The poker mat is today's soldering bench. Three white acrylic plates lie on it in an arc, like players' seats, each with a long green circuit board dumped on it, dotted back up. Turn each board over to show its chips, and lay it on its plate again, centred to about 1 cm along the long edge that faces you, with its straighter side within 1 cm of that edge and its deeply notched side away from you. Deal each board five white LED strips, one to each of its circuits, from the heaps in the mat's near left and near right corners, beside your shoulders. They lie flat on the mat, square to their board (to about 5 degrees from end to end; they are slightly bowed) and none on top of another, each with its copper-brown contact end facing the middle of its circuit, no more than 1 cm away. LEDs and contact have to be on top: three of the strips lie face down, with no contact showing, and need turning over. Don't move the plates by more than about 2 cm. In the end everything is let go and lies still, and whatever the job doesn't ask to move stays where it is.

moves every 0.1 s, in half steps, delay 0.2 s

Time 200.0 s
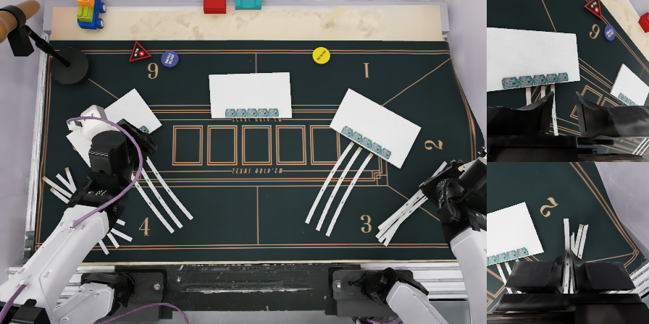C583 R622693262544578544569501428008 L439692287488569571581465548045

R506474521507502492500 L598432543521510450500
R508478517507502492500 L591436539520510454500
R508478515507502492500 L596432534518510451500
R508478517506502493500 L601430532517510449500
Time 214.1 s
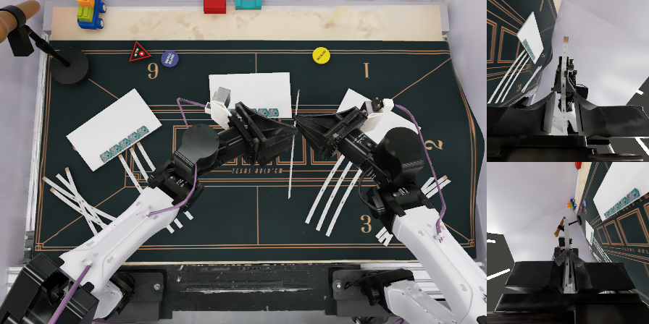C583 R531653291435527571497593463008 L527648281585523547503408539035

L498502499499500502488
L498502499499500502488
L498502499499500502490
L498502499499500502491
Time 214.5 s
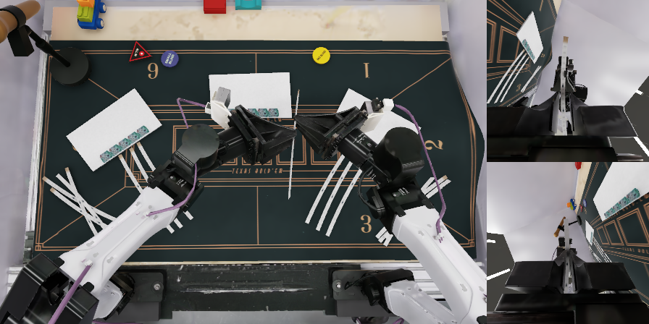C583 R531653291435527571497593463008 L527648281585522547503408539018

L500500500500500500493
L499498502502500499495
L499496502502500499495
L499498502502500499495
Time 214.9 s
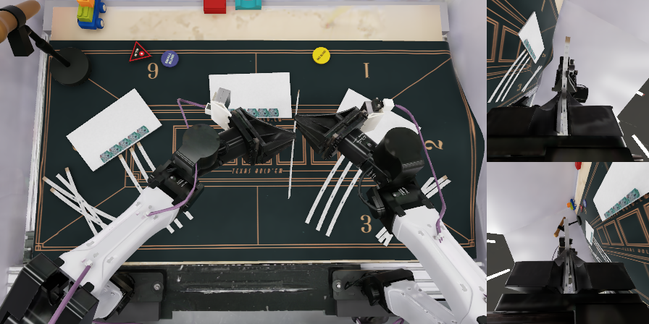C583 R531653291435527571497593463008 L527649280585524547503409540009

L499498502502500499504
hold
hold
hold
R500498500500500500523
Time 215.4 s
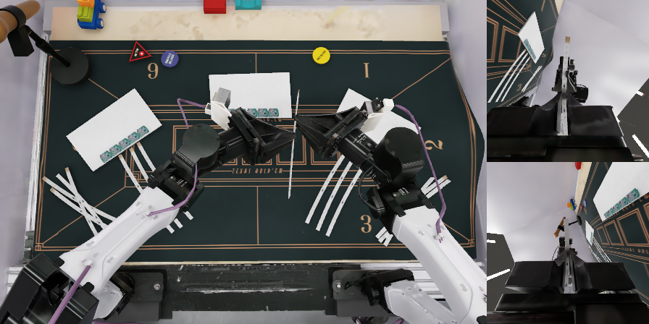C583 R531653291435527571497593463008 L527649280585524547503408540009

R500498500500500500523
R500498500500500500518
L499506498
L499510498
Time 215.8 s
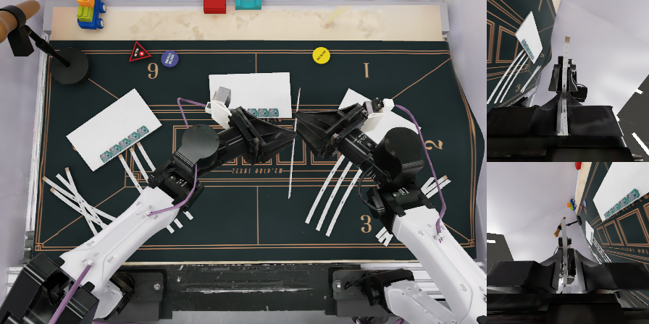C583 R531653291436527572497593463030 L527647281586521547502408538009

L499510498
L499510498
R504500493498498499500 L499510498
R507502483 L499510498
R519500470496496499500 L498510499
R533496460499496498500 L499510498
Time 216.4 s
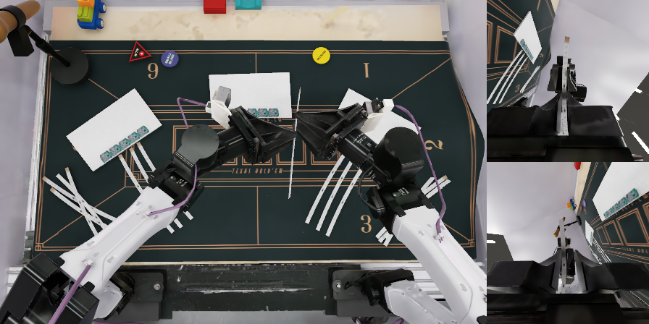C583 R531653291436527571497593462030 L527647281586521547502407538009

R551498463501502490500 L489522503497494512500
R565506471504508485500 L477534508499490518500
R576524491506516473500 L452548513502482530500
R582542505506520464500 L434556512504476537500
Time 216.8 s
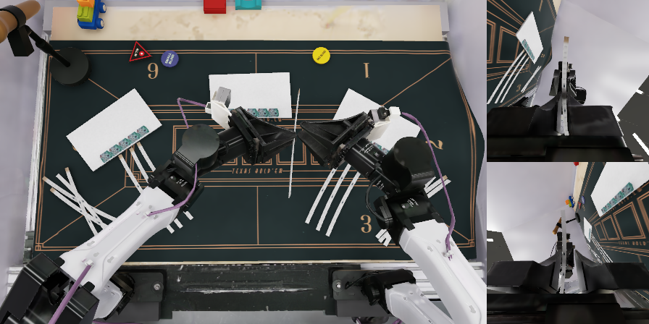C583 R534652285435528571499593463030 L527649281585523547504408539009

R564544510503516470500 L437542509504478530500
R569548514501518467535 L424536509505476533500
R575550514502520463535 L418532509509476534500
R571542513502518465524 L423532507507480531500
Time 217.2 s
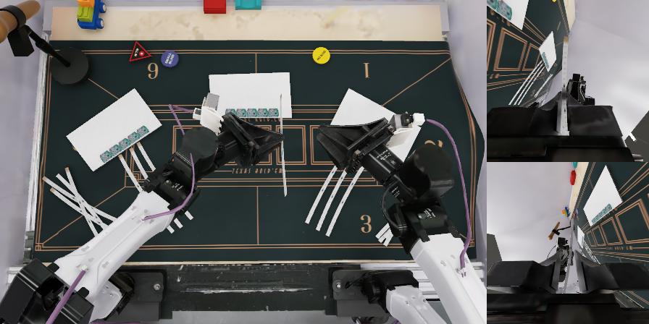C583 R544654285444533576509594466036 L521658282576536553515410540009

R576542510502520463500 L416538502504480535500
R579544507501520461500 L412540501504480537500
R574540505500518465500 L418538497503482534500
R579544502498518464500 L413540491502482536500
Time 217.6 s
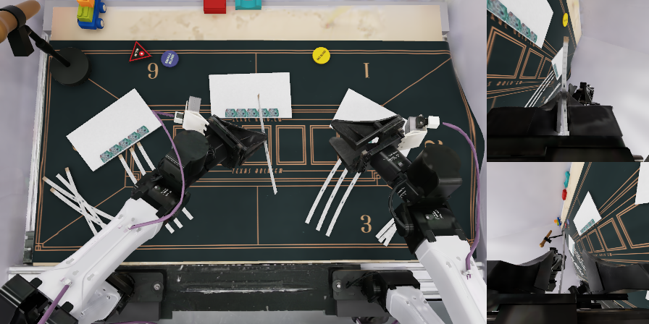C583 R553660286455539580521592467065 L512663283565545561525412539009

R582546499497518462500 L410542488501482538500
R576544497496516463500 L414540487502484536500
R579544492494516463500 L408542486501484538500
R582542489493516460500 L405544483501484540500
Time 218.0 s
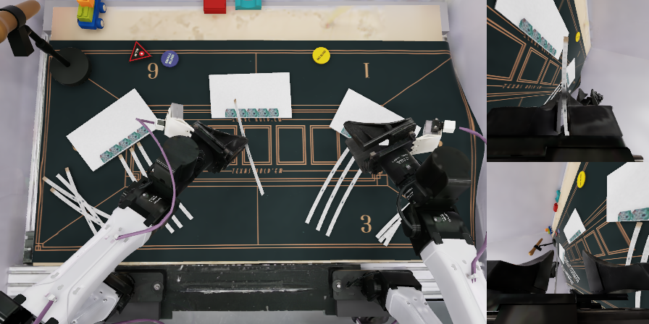C583 R562665286468545583533588465065 L501669281553555565536416541009

R579540488492514462500 L411542482499484537500
R580542484490514462500 L407542477497484539500
R581544478488514461500 L403542474496486541500
R578542477488514463500 L406540472497486539500
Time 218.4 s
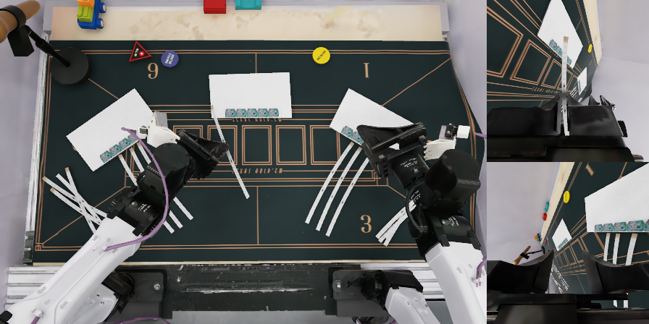C583 R572669285480551584545580461065 L490674279539562568548423543009

R581542472486514463500 L403542468495488540500
R582540470484512462500 L402542465494488542500
R578538469483512464500 L406540466493490540500
R580538463482510463500 L401540461492490541500
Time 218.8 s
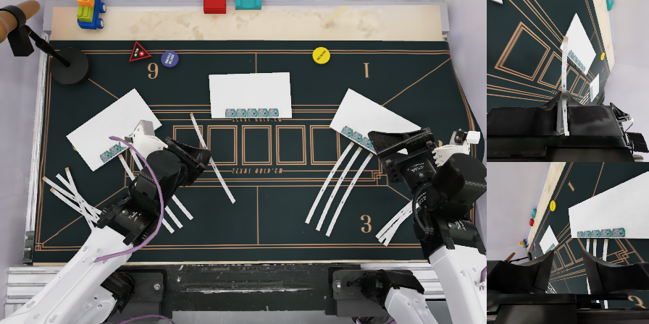C583 R582674282493557582556570456065 L480679276525569568558433546009

R579540458480510463500 L400540456491490543500
R575538457479510465500 L405538455490490541500
R574538453477510466500 L404536451490490543500
R573536449475508465500 L398536449487490544500
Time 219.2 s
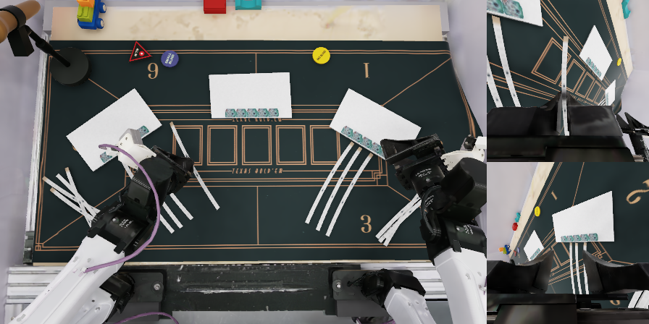C583 R590677279504561579563559450065 L470683272512573567566444549009

R571532450476508468500 L404536449488492542500
R571532444472508467500 L401534446487492544500
R570534437470506466500 L398534441485494544500
R565532440472506469500 L406530443486494542500
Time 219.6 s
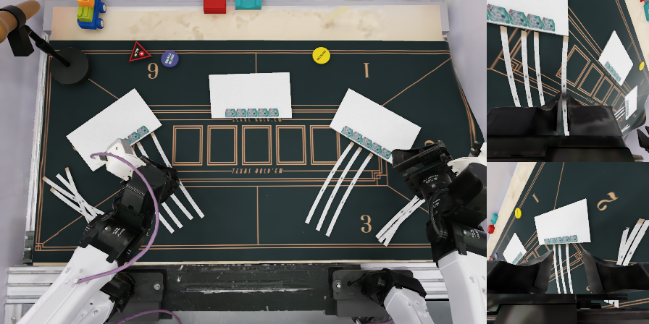C583 R600681273517567572571542443065 L458688265496577564575460553009

R568530432469506470500 L401526440485494544500
R567530428467506470500 L402526436483494545500
R559526434471506473500 L411524441484494541500
R555524435470506475500 L417524449487494538500
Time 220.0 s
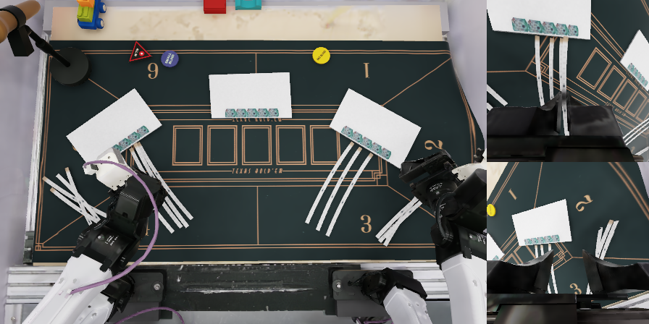C583 R609685265528572564575525439065 L447691259483578560580475555009

R550520437471506479500 L426522455490494533500
R547518441473506479500 L432522461492494529500
R537514452479506486500 L443524473495494524500
R527510464486506490500 L455526483497494518500
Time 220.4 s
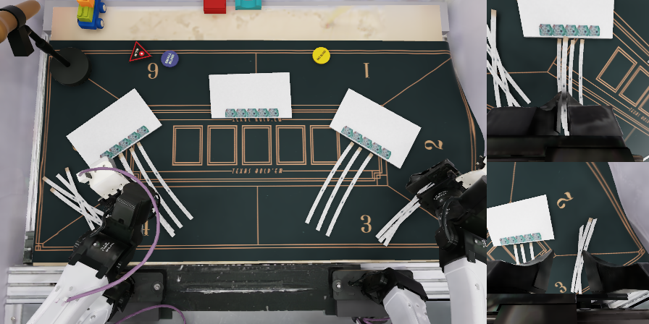C583 R615687258537575555576510436065 L438693253472578556583490556009

R522510473489508495500 L464530489499494512500
R519508476493508496500 L470526495500494508500
R514508481494508498500 L474522495498494508500
R513508483494508498500 L478522491498494508500
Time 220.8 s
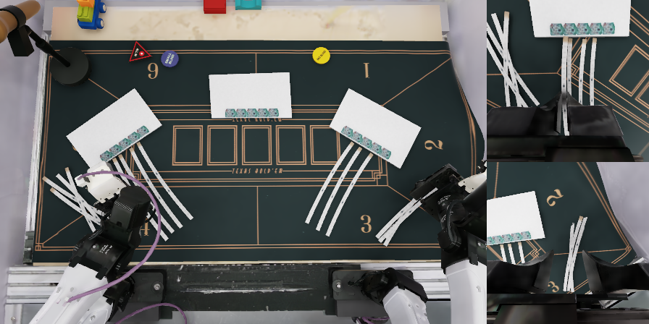C583 R618687255540576551577503436065 L434697251467577555583496556009

R511508484494508498500 L479522487496494505500
R511508484494508498500 L477524485494492505500
R508508486496506499500 L479518486496492505500
R505506489496504501500 L484514489496494505500
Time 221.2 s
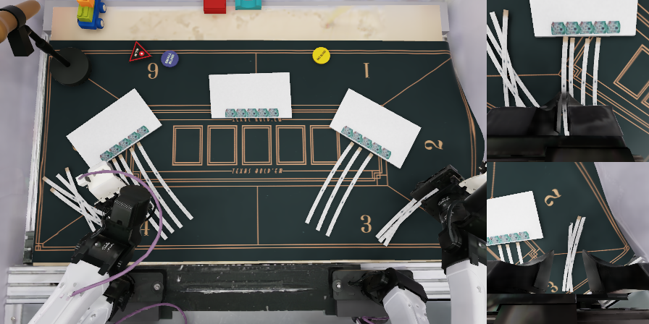C583 R619687254541576550576502435065 L433699251466577554583497556009

R502504494 L487510488499496504500
L486510490499496504500
L485510487499496504500
L486508490499496504500
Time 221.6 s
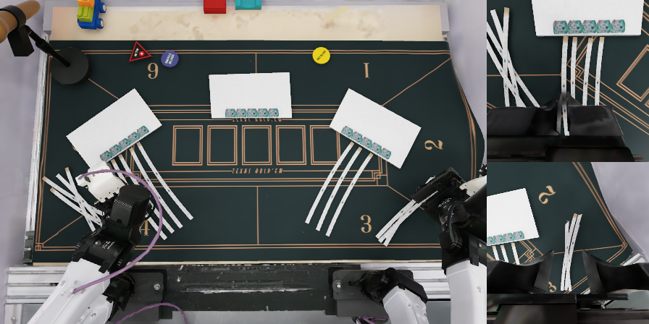C583 R620688252542577548575500433065 L432700251465577553582498557009

R501498504 L486506490499496504500
R501498504 L488500497
R501498504 L492498498
R501498504 L496498501
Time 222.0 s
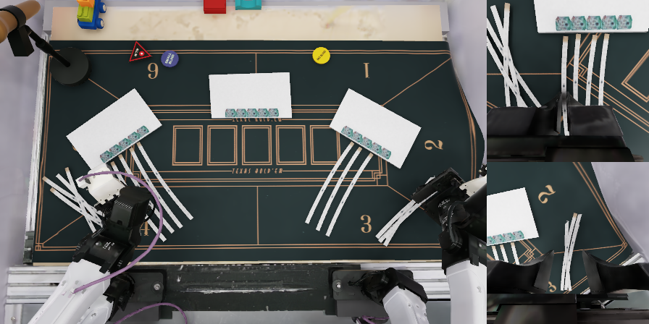C583 R620689252542577548574500433065 L431701249464578552582499557009

R501496504
R501496504
R501494504
R501494504
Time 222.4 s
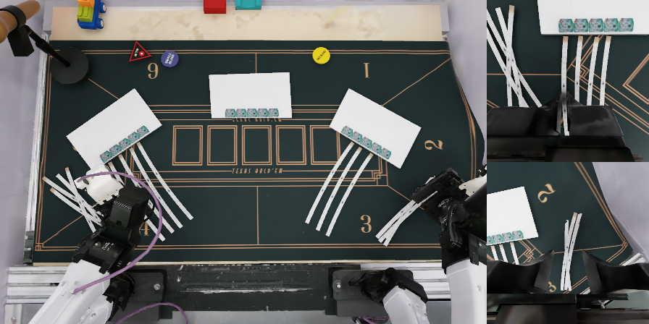C583 R620689252542578547574500433065 L430701249463577552581500558009

R509494511505504497494 L500500500500500500514
R518494518510510495494 L501500498500500500512
R530498525512516495488 L500500500500500500510
R540502533514524494488
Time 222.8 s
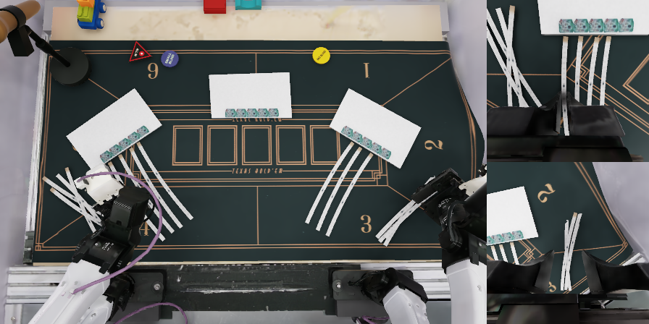C583 R620689252542578547574500433064 L430701249463577552581500558010

R546510536514528494488 L501496502
R549512539514530494488 L503492505502500499500
R549512539514530494488 L506480514507500496500
R547512539514528494488 L510468522512502495500
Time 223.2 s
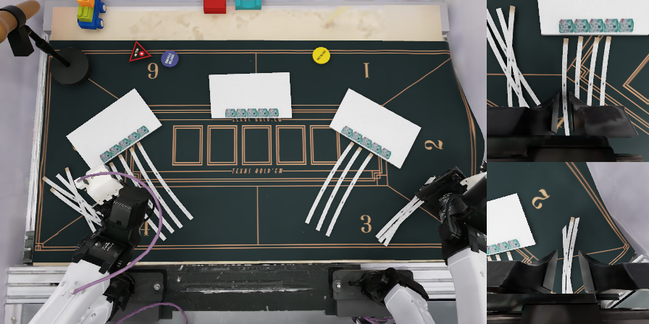C583 R624693254546577544569499428046 L430701249463577552581500558020

R540512535512522495488 L502456528514500494500
R533514530509518496488 L495450532512500495500
R522508523507512498488 L464452525505492497500
R518502518507510498489 L441458516499488498500
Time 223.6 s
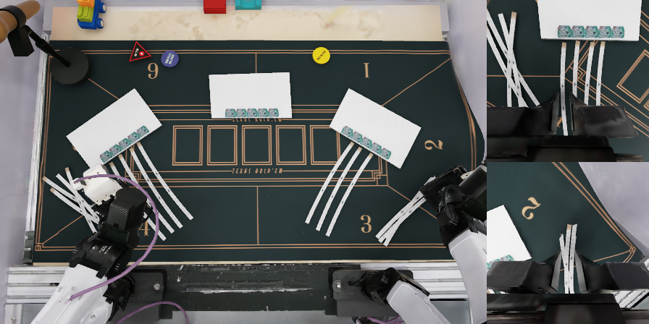C583 R627698257550578539563499422031 L431699251464575555581496558020

R514494515509508496493 L440468505494490498500
R514492515509506496500 L441474495490492497540
R513494512509506496500 L442476491490492497540
R512496510507506498500 L432474489491488495534
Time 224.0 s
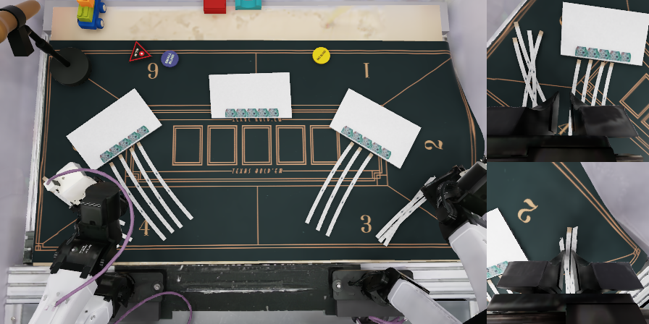C583 R629701258550578537561499421016 L419694251456574551573496568026

R510496509507506498500 L456476495495494496507
R508498507507506498500 L462474495495496494500
R508498507507506498500 L468474497497498495500
R508500507507506498500 L459472496499492496500
